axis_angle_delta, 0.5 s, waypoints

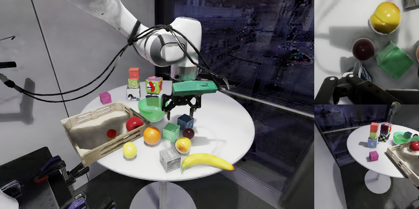R 608 -166 107, -1 0 -100, -82 57 1, 88. Camera 178 -490 459, 60 64 -48, 72 -69 -1

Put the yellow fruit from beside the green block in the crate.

position: -4.0 -4.3 -1.0; rotation: -0.02 -0.03 -1.00 12.5
